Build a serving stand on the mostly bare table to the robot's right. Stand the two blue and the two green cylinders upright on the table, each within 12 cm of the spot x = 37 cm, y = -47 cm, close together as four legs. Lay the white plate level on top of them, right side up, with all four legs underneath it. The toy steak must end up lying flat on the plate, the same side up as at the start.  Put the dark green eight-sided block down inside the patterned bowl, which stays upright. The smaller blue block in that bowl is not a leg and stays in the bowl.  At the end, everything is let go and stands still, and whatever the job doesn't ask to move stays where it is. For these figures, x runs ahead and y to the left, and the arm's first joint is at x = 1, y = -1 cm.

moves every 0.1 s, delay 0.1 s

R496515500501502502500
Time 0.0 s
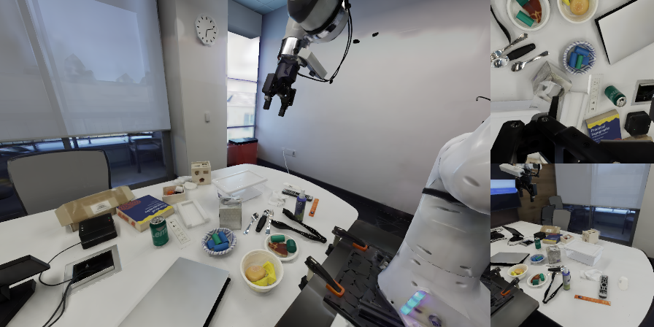C520 R522511403476596488431474432088e611441315

R493529500502504503500
R489542500502506505500
R490536498502505504500
R489537498502505505500
R487537499503506506500
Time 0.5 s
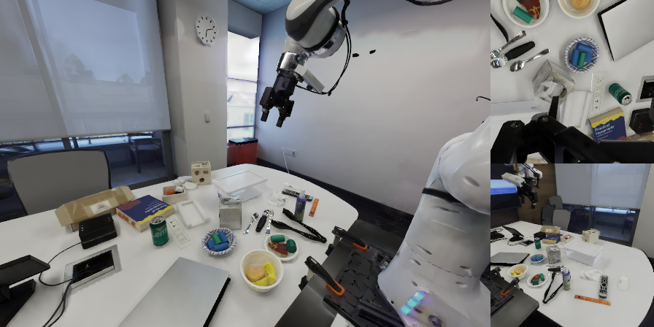C520 R520523403473596490429474434088e610441315

R485542499503507507500
R487534498502505505500
R487536498502505504500
R486537500503505505500
R484542500503505505500
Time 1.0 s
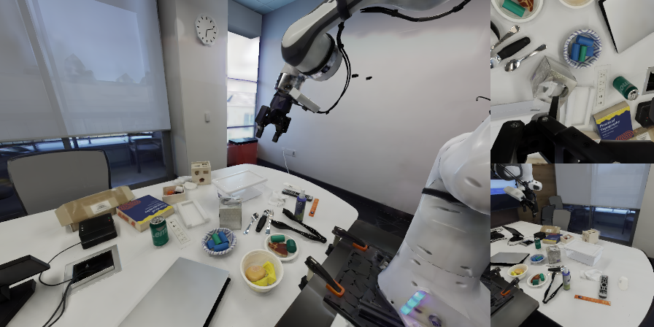C520 R517536403468595494427471438088e609441316

R487535500502504504500
R487537500502503504460
R485538502502502504460
R484543502503502504460
R487535502502502503468
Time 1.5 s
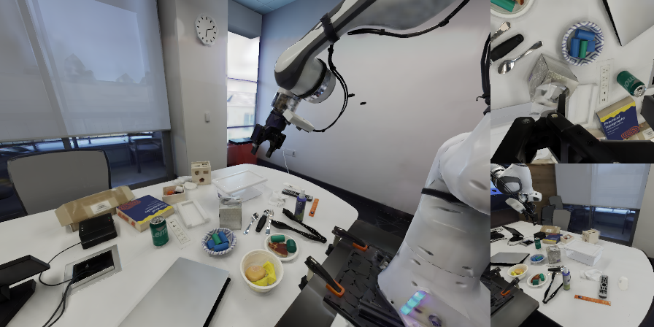C520 R513550402464593498425469442071e604441320

R487537502502502502478
R486538503502501502487
R484543503503501503500
R487536504503501502500
R487539504
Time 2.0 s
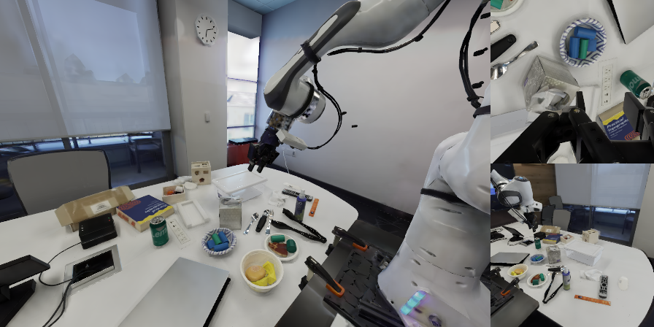C520 R508564402461592499424467443044e596441327

R486540505
R483543505502501501500
R484535506
R482537508503501501500
R481539509503501501500
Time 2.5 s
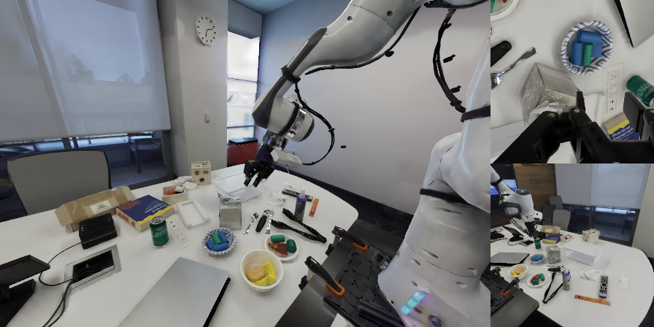C520 R505578401460592500424467445044e585444334

R479544509503501502500
R483536508
R483539509
R482541510503501500500
R481544511503501501500
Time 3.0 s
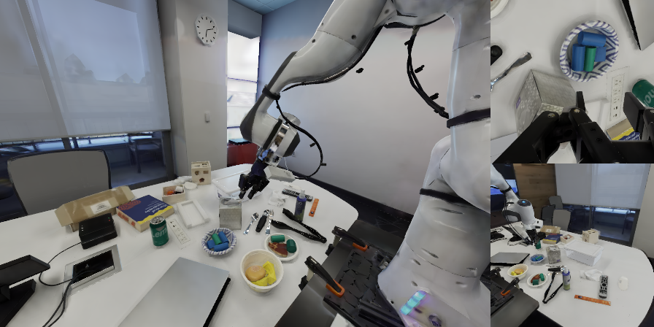C520 R500592400459591501424466445044e572450341

R484537511503501501500
R484540512503501501500
R484541513503502501500
R482545512503502501500
R485537511503502501500
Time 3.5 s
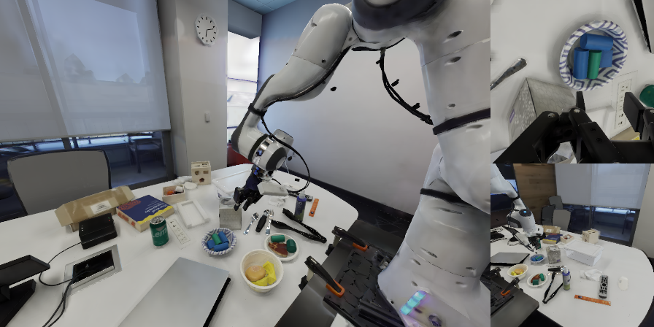C520 R496606400458591502423465446044e562458349

R484540511503502501500
R483542511504503502500
R482543511504504502500
R485538511504503501500
R485535509504503501500
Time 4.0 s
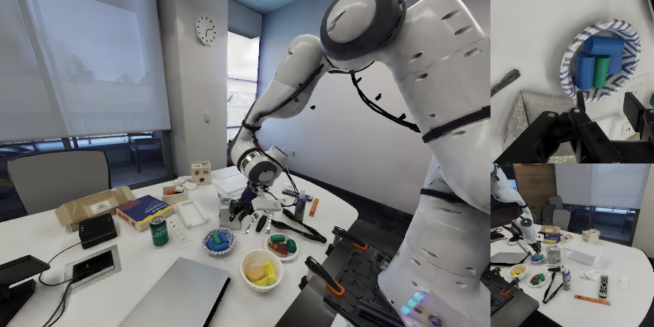C520 R491622400455589505422463449044e552470355

R485530509504502501500
R485525508504502501500
R485521507503502502500
R487517507503501502500
R489514507503501502500
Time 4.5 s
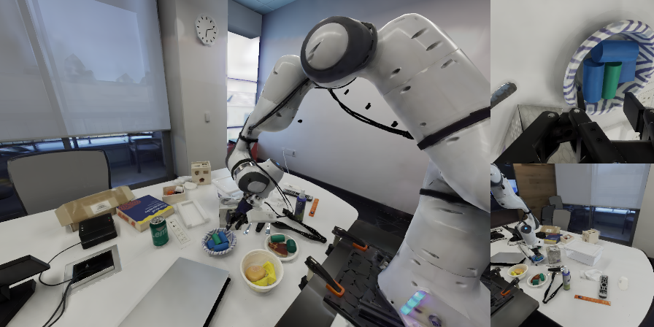C520 R488630401454589508421464450044e546477357

R491512507503501502500
R491511507
R491510506
R491510506
R492508505
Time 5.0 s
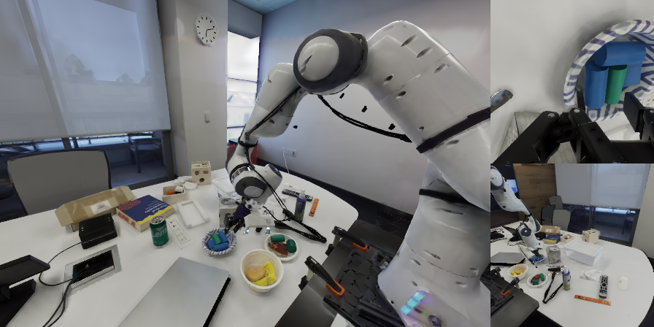C520 R486635401453588509421463451044e543481357

R494505505
R495503505
R495501505
R495500505
R495500505
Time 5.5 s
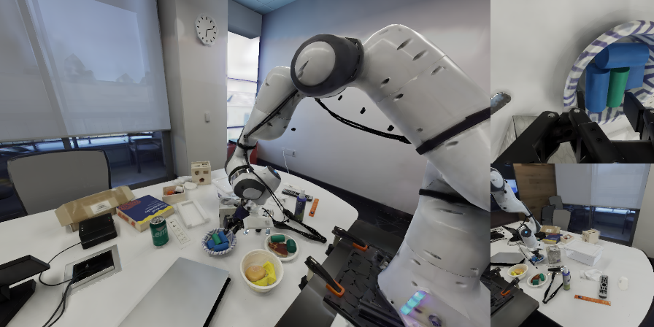C520 R485636401453588509421463451044e542483357

R497500504
R498501502
hold
hold
hold
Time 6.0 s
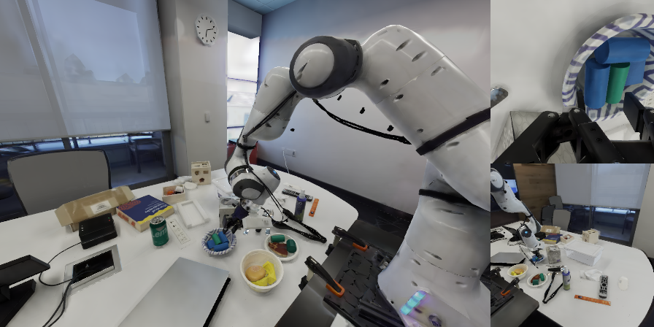C520 R484636402453587511421463450044e541484356

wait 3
R495507500
R490514499500498500500
R489518499
R490520499
R492520499
R493517500
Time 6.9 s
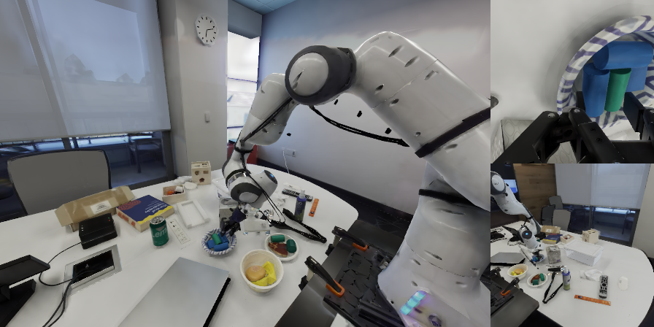C520 R481640402452587510422463449044e539487356

R494514501
R496511502
R497509502
R497508501
R498506501
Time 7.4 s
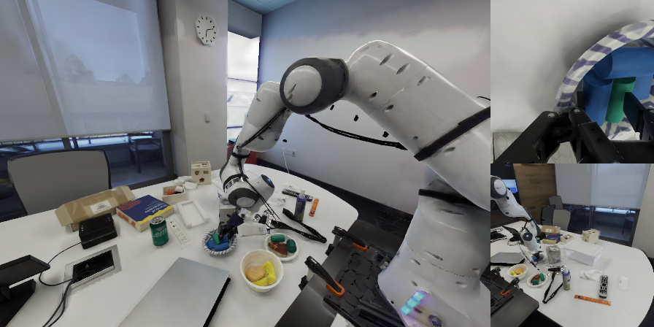C520 R479645401452587510423463448044e537492356

R499504501
R500503501
R501503500
R503504501
R505505503
R505505503500500500460
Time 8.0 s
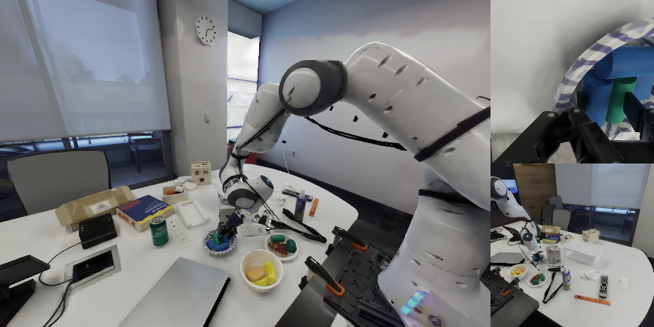C520 R478645402452587510423463449044e537492356

R505505502500500500460
R506506501500500499460
R504505499499499499469
R502504498499499499473
R502504498499499499473
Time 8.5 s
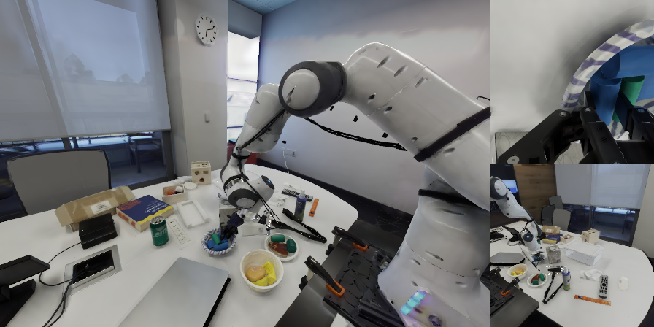C520 R479646403452587510423463449027e537493357

R502503498499499499473
R502503498
R502503498
R502503498
R502503498
R502503498
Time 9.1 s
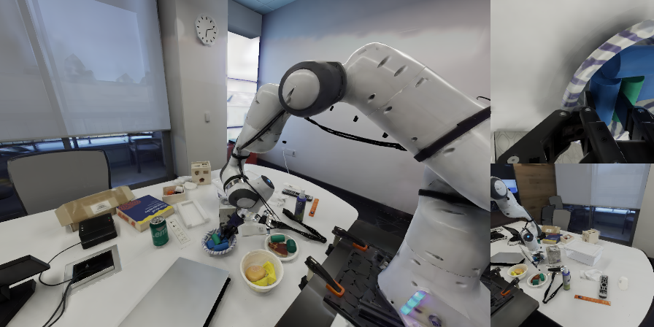C520 R479646403452587510423464447027e537493357

R502503498
R502503498
R502503498
R502503498
R502503498
R502503498
R502503498
R502479499
R501454500
R514435500495506502490
R527417501491510504490
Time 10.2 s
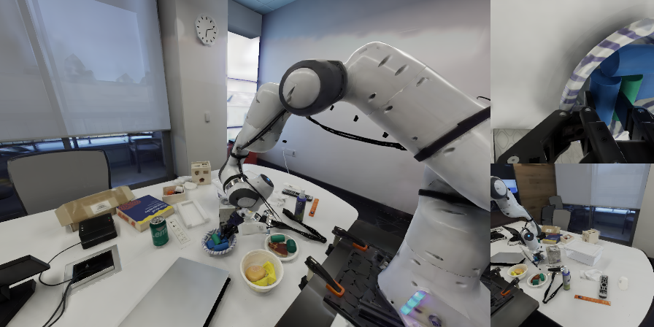C520 R479644403453588509423464447027e538491357

R528428500492509504490
R543429500489512506490
R553433496485515508490
R561432493481517510490
R547444491485512508490
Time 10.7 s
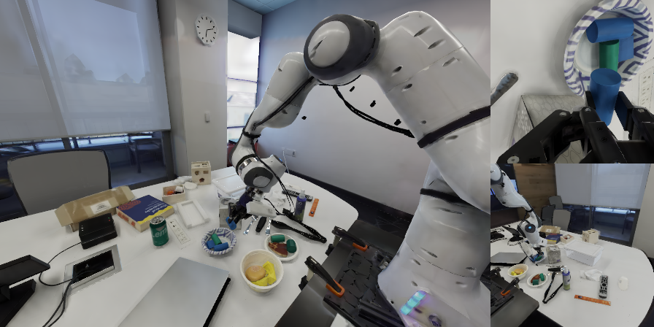C520 R490625407450586505419455463027e551474359

R549441490485513509490
R544446489485513508490
R544450488484513508490
R545453491485513508490
R547458494486514509490
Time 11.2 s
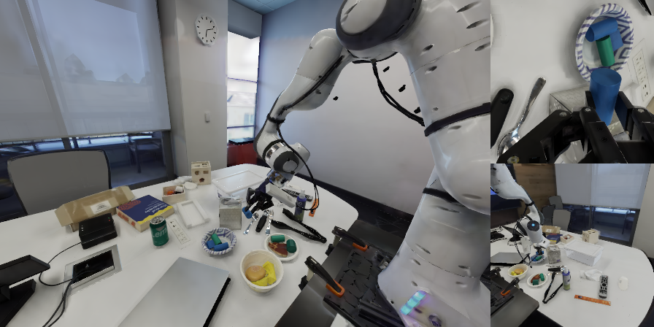C520 R507611408443582498418444486027e567461358

R549462496486514509490
R546465497486513509490
R546470498486513508490
R546473500486514508490
R543477500486514508490
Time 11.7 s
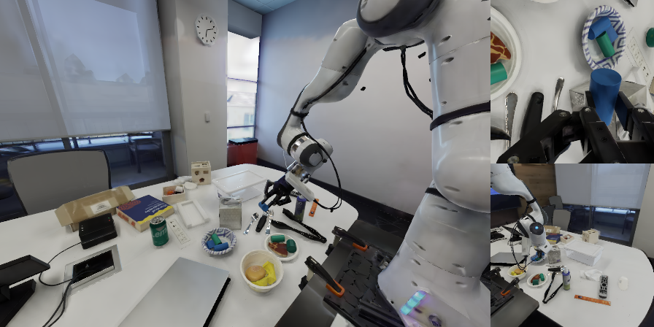C520 R525604410437577494423437509027e578455357

R544481501486514509490
R544485502486513509490
R544488504486513508490
R543492505486513508490
R543496507486513508490
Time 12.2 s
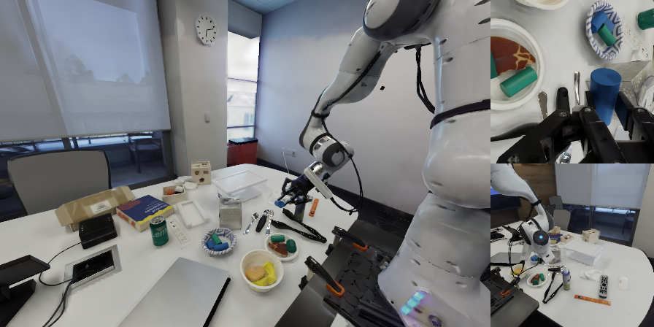C520 R543603412430571493431435532027e586454360

R542501507486513508490
R529500506489510506490
R529501509489510506490
R530501511489510506490
R535502513487511507490
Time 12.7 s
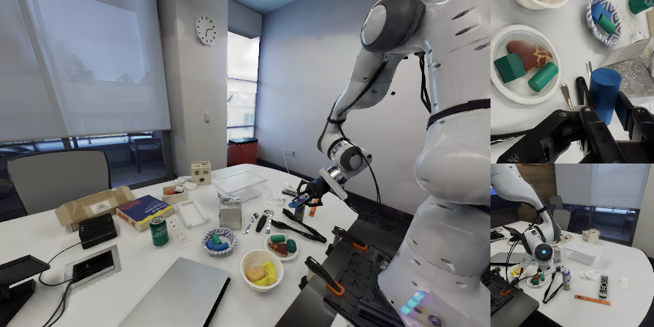C520 R558605414424565493441437550027e592457366

R528500512490509506490
R531501513490510507490
R532502513489511507490
R537503515487512508490
R528500513490509506490
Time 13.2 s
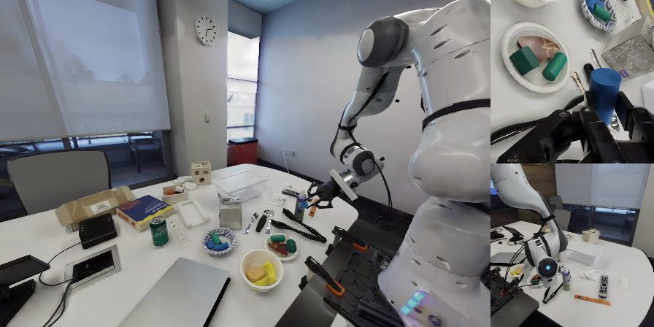C520 R571608417420560495452441565027e597462373

R530501515490509506490
R531502518489510507490
R534502520487511508490
R538504525486512508490
R541506527486513509490
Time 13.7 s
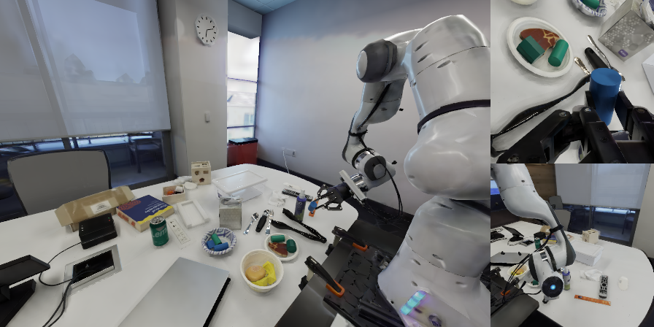C520 R584612421416555498464448577027e603469381

R539507529486513509490
R537507532486513509490
R535507534486512508490
R534507536486512508490
R532507540486512508490
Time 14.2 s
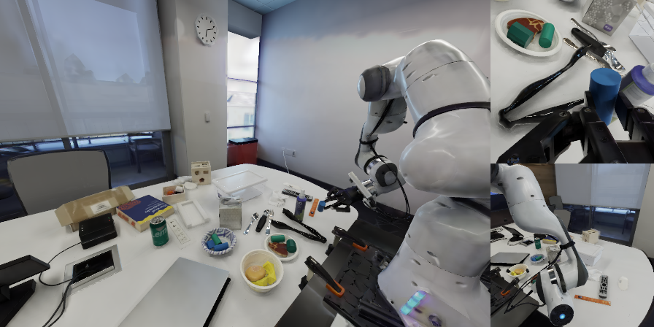C520 R600618431412548504483462591027e613482389

R531506542486512509490
R530506545487512509490
R522503537491510508490
R520503540491510508490
R519503544491512508490
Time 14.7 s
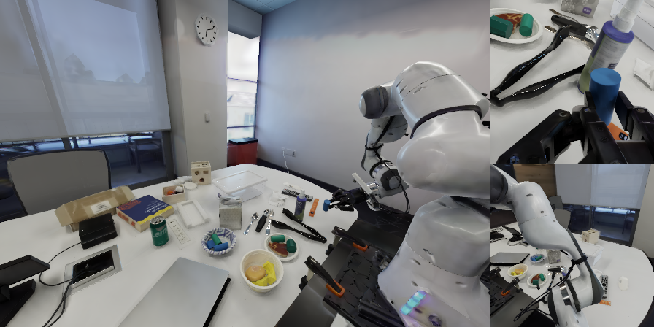C520 R610623441411544507495475597027e619493393

R522503550490513509490
R518500544492511508490
R520501545492511508490
R522502547491512508490
R524503551490513509490
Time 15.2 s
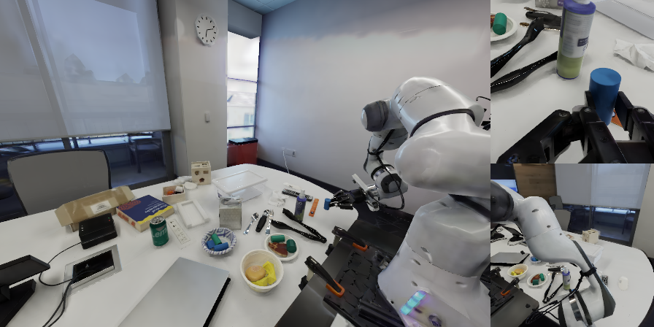C520 R617628452410541512507487599027e625504395

R520500543492511508490
R513508538494509508490
R507514534496508507490
R503517532497507507490
R502511526498506506490
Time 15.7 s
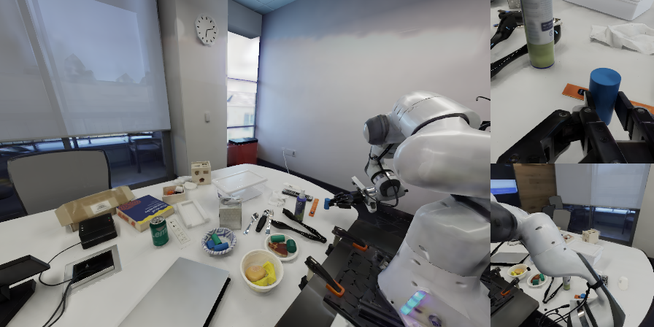C520 R622634462409539517518498598027e630515395

R501508522500504504490
R501505520501504503490
R501502520501504503490
R502501519501504503490
R503499519501504503490
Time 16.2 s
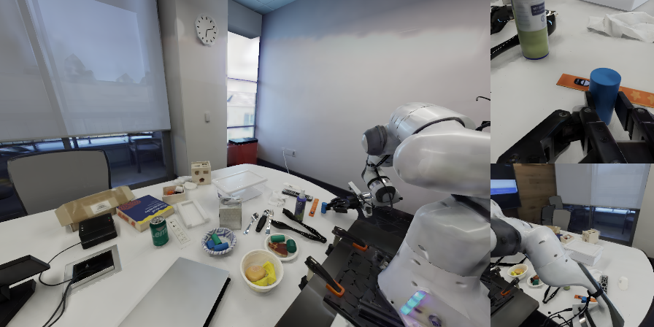C520 R621642464409537517518501598027e631524395

R504498518501504502490
R504498518502505502490
R504501516501504501490
R503504516501504501490
R503504515501504501490
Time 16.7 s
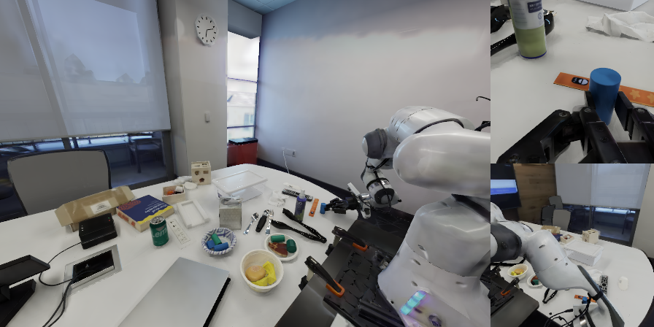C520 R620644465408535517519501598027e632527394

R504504514501504500490
R504504513501504500490
R504504513500504500490
R504504513500504500490
R504504513500504500490
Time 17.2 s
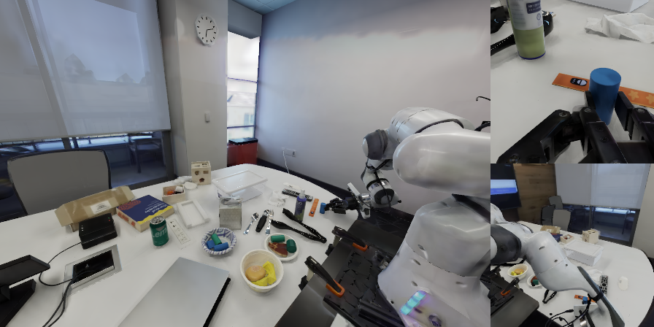C520 R620644465408534517519500598027e633528394

R504504513500504499490
R504504513500504499490
R504504513500504499490
R502502506500502500490
R500500500500500500490
R500500500500500500516
R500500500500500500516
R500500500500500500516
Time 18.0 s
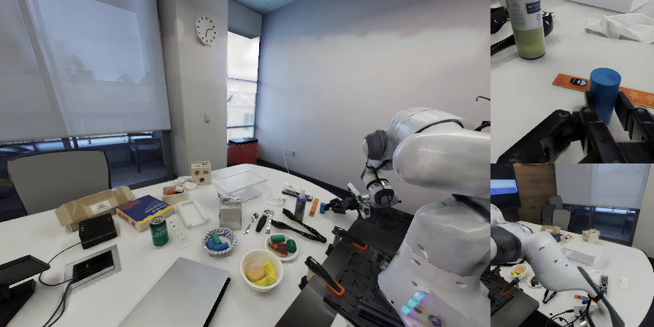C520 R620644465408534517518501598031e633528394

R501499502500500500509
R502495505
R502492507
R502492506
R502494504
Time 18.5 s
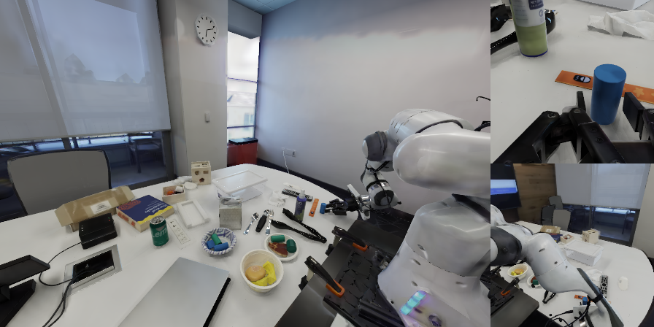C520 R620645465408534517518501598043e633529394

R501495502
R501496500
R501497499
R509476495500500500500
R517456491501499499500
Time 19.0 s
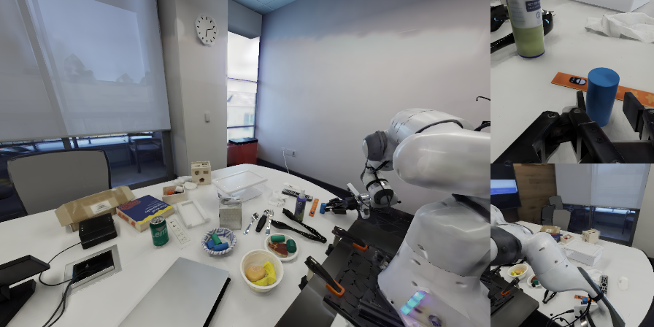C520 R620644466408535517518500598043e633527394

R508437481506495497500
R495425472511490496500
R479423465516487494500
R466425459518484493500
R468447466513488495500
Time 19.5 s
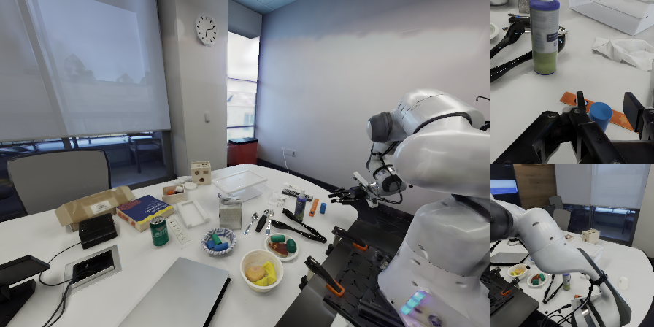C520 R623624461408538511508489599043e631510394

R466450464513488494500
R467451463515488493500
R464452460518486491500
R459451459520485490500
R457458462520486490500
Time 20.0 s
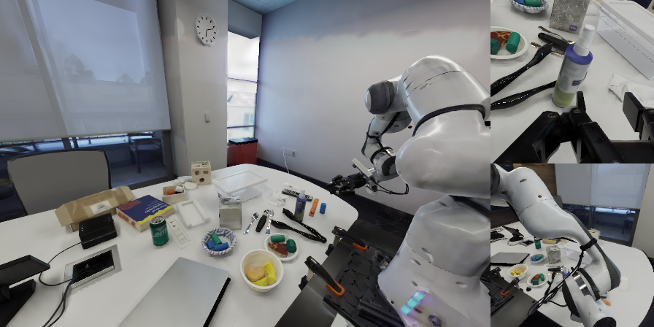C520 R611605451409542501488471595043e621486389

R456465464519487491500
R462475468516489492500
R463483469515489493500
R463488470516489493500
R464492473515490493500
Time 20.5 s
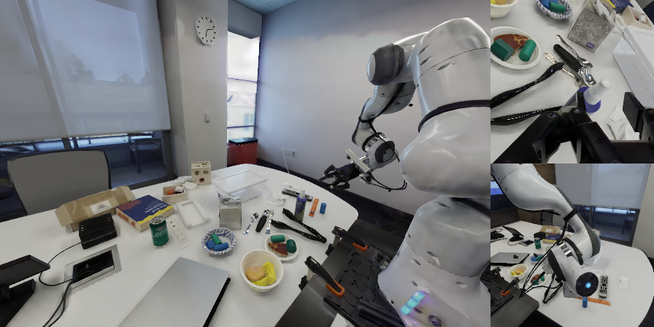C520 R596593441414550495469455584043e610468379

R461496474515490493500
R458498475515489493500
R456500476515489493500
R468500483511493495500
R468501484512494495500
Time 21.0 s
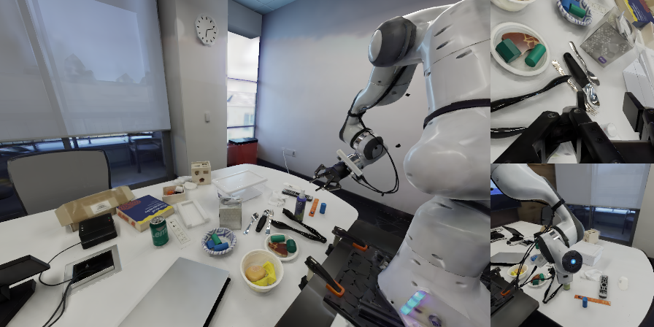C520 R581593432419558491454446570043e603460371

R467503485513494495500
R462504484515493495500
R468503487512494496500
R465503486512494496500
R464504486513493496500
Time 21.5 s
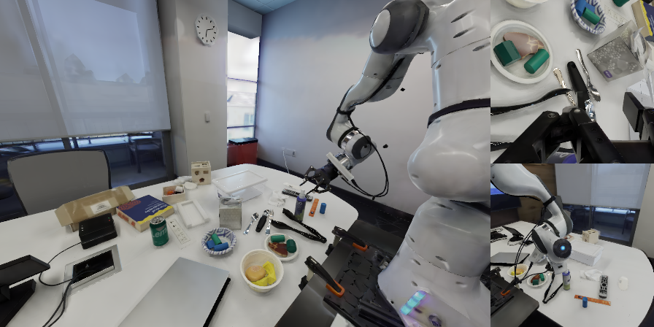C520 R568594426424563489443441558043e598456366

R460505485514492495500
R469504488511494496500
R467504487512494496500
R466504487513494496500
R462505484514493495500
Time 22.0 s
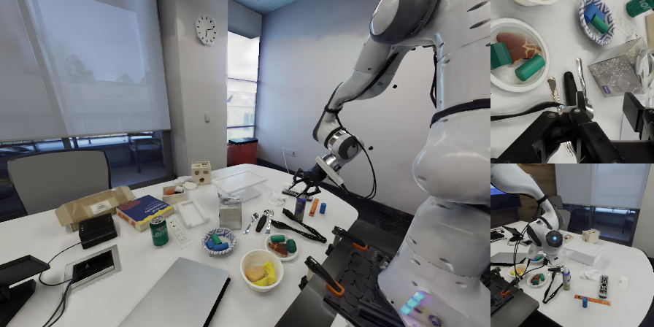C520 R554596421428568489434438543043e593453361

R470504487511494496500
R468505486512493496500
R467507487513493496500
R463509486514492495500
R471508488511494495500
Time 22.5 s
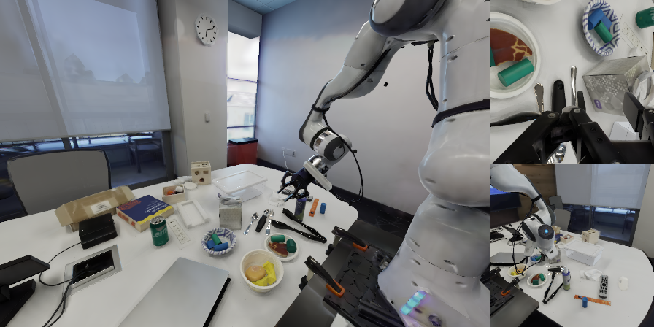C520 R541598416432573491428437527043e588452358

R470510489511493495500
R468511490512492495500
R464515490514491495500
R472514492511494496500
R470518493511493495500
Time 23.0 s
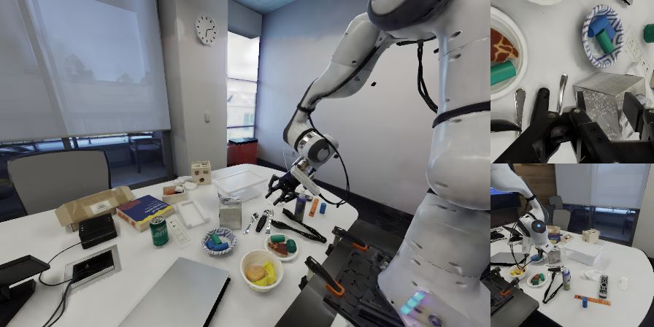C520 R527601410437578493422438510043e582452355

R469523496511492495500
R463527497513491494500
R470525499510494495500
R468528499510493494500
R467530500511492494500
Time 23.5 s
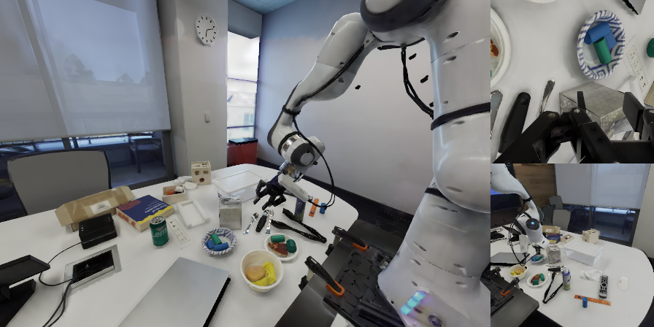C520 R515605406441581497419441494043e575455355

R463533501513491493500
R470529501510493494500
R469532501510493494500
R468534502511492494500
R464537502513491494500
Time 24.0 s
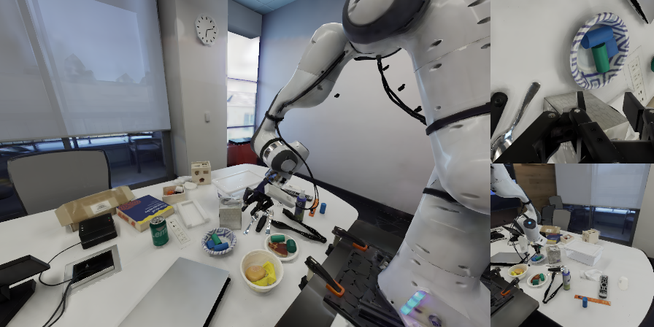C520 R503611404446584500418447479043e565460357

R471533502511494494500
R469535501511493493500
R468536502512492493500
R466537503513492493500
R472533504511493493500
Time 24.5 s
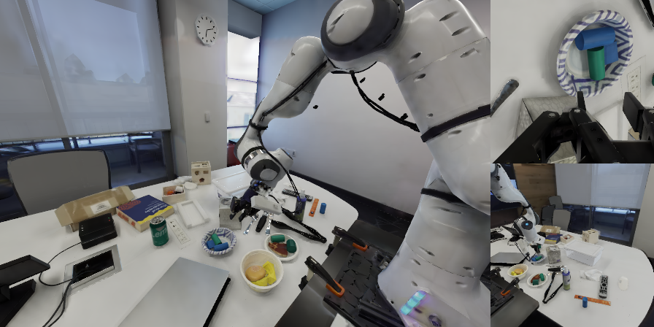C520 R490619402449586505419454464043e555468357

R478534504509495494500
R483532506508496495500
R487530507507498495500
R490528508506498495500
R491525507506499496500
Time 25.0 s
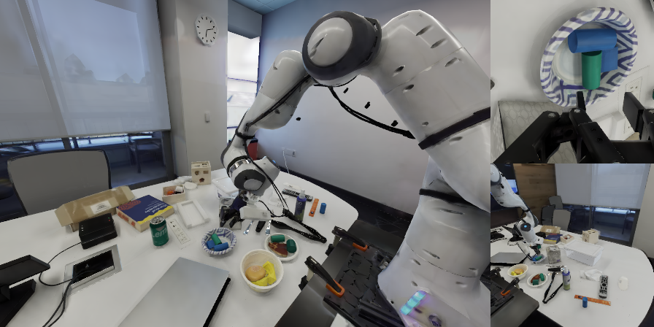C520 R481627400452587508420460454043e545477355

R493522506505499496500
R495520505505499496500
R495518505505499496500
R496517505505499497500
R496517504505499497500
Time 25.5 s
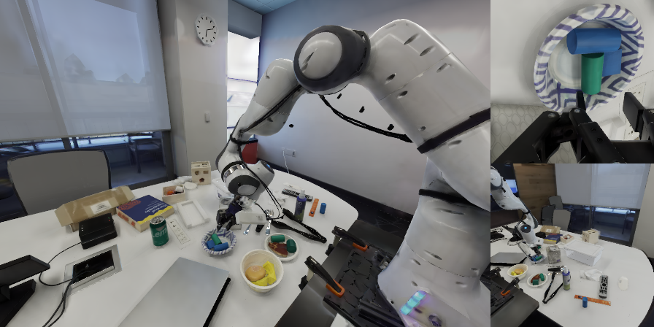C520 R478631401453588509421462452043e542481355

R498516504504500497500
R500514504504500497500
R501512505503500497500
R503510505503500497500
R503509505503500497500
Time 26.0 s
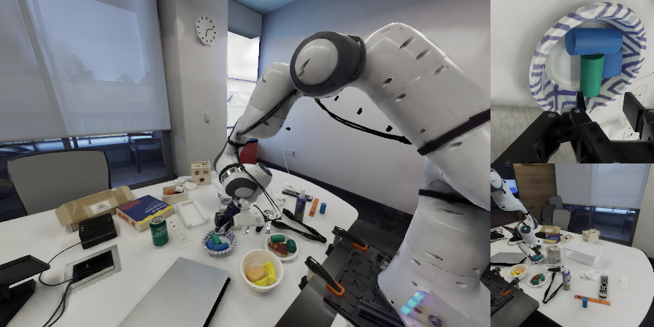C520 R476633400453588510421463451043e540483354

R503509504503500497500
R502509503502501498500
R501507501
R500504500
R500501501
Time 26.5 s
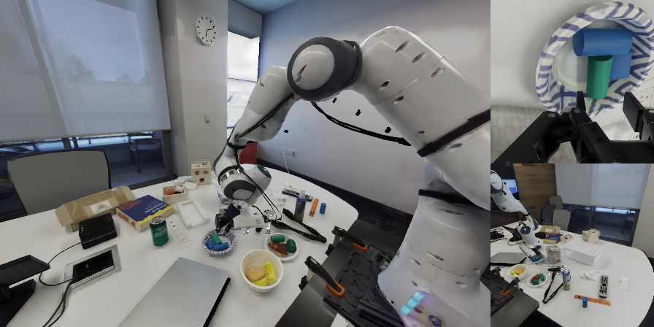C520 R477635401455588512420466450043e539485354

hold
R500498501
R501498500
R501498499
R501498499
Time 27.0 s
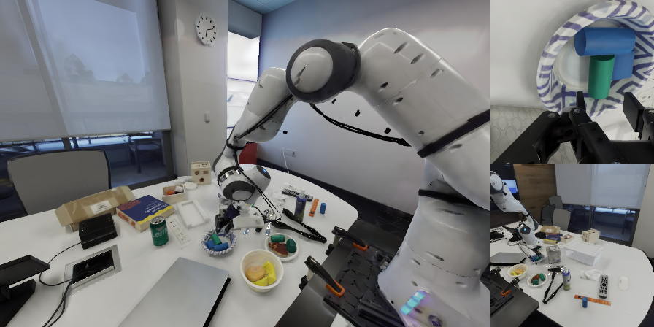C520 R477635402455589513420467450043e538486353

R501498499
R501498499
R501498499
R501498499
R501498499
R501498499
R501498499
R501498499
R501498499
R501498499
R500498499
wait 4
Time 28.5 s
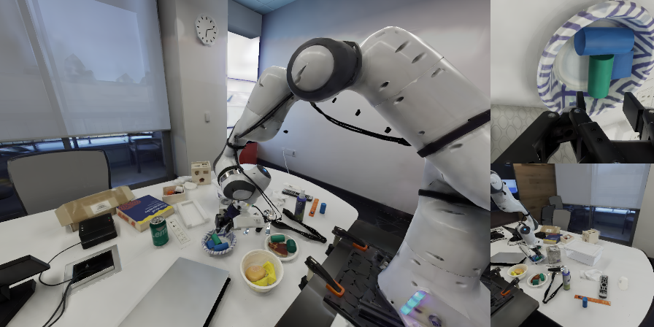C520 R477635402455588513420466450043e539486353

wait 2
R494510499500498500500
R490517500
R487523500500497500500
R485527501500496500500
R485528502501497500500
R486527502
R488525502
